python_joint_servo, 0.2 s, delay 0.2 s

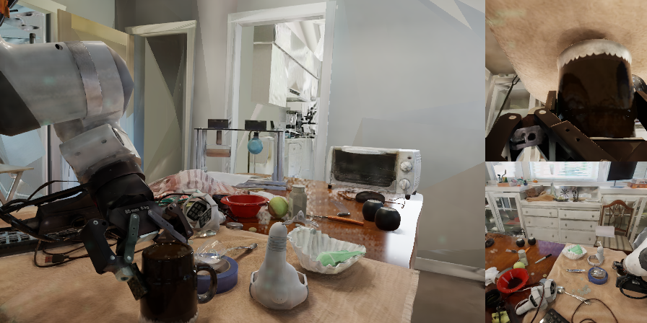R joints -9 7 24 -157 -72 129 156, 355 -35 70, 14 -68 -72, 98 21 -1, 71. Camera 159 -368 262, 69 72 -10, 73 -69 4
arm.servo_j([-0.164, 0.114, 0.426, -2.735, -1.254, 2.258, 2.727])
arm.gripper.move(0.071)

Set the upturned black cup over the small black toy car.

arm.servo_j([-0.156, 0.208, 0.412, -2.691, -1.327, 2.240, 2.809])
arm.gripper.move(0.031)
